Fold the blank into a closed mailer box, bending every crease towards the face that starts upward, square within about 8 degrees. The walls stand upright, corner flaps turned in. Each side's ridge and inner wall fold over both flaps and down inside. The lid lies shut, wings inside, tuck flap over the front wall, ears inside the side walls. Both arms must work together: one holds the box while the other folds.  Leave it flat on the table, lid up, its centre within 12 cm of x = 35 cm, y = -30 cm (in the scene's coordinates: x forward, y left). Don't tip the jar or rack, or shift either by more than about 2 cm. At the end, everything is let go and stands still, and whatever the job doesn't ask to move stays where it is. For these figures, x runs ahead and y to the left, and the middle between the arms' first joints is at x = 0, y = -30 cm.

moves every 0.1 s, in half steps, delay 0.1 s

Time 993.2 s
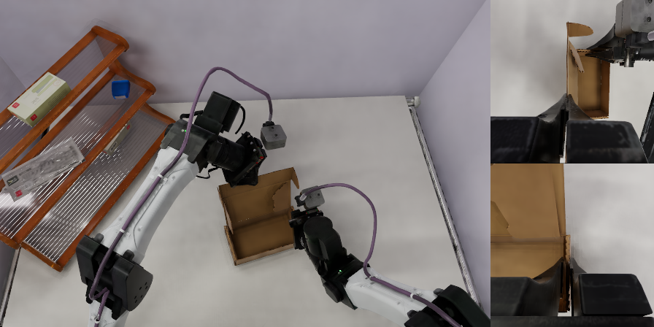C562 R533719327474552581595500531009 L509687337571570508529481406002

hold
hold
hold
hold
hold
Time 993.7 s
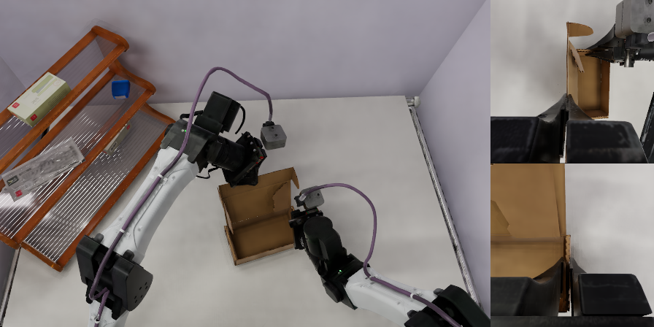C562 R533719327474552581595499532009 L509687337571570508529481406002

R500496500500500500507
R500496500500500500507
R500496500500500500506
hold
hold
hold
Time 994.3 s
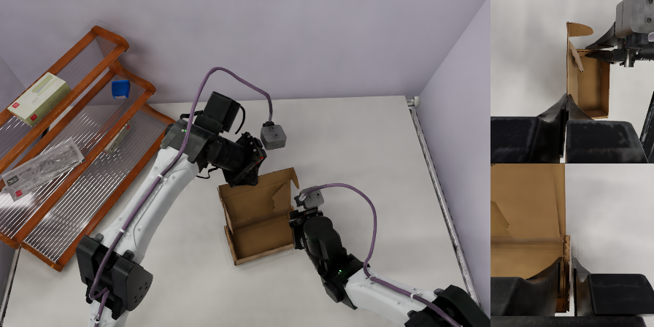C562 R533719327474552581595498532016 L509687337571570508529481406002

hold
hold
hold
hold
hold
hold
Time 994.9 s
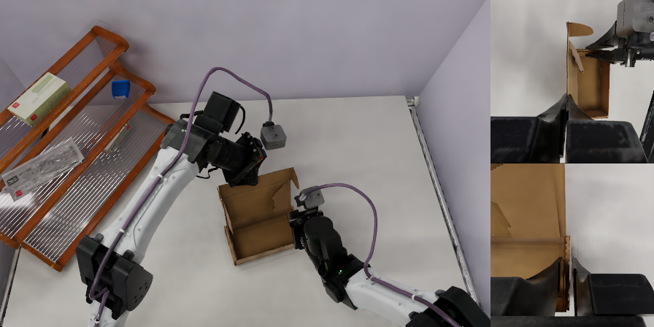C562 R533719327474552581595498532016 L509687337571570508529481406002

hold
hold
hold
R498498502502500502517
R498498502502500502517
